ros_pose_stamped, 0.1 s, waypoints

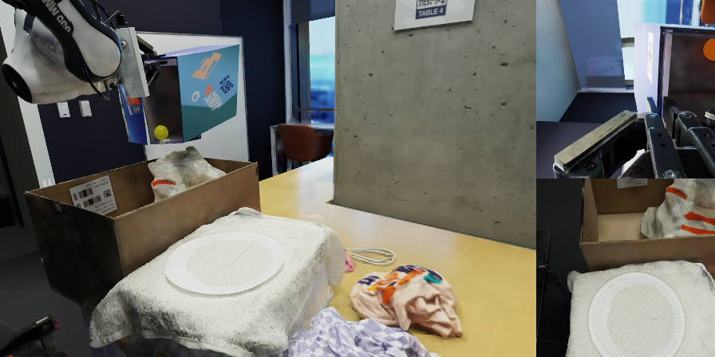R 770 290 557, 98 7 16, 16 5 -99, 11. Camera 173 -404 481, 81 52 -27, 53 -85 -4
pose: {position: {x: 0.7703, y: 0.2905, z: 0.5571}, orientation: {x: -0.466, y: 0.449, z: -0.510, w: 0.566}}
gripper: {position: 0.0113}

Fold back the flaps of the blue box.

pose: {position: {x: 0.7410, y: 0.2918, z: 0.5412}, orientation: {x: -0.458, y: 0.423, z: -0.511, w: 0.591}}
gripper: {position: 0.0000}
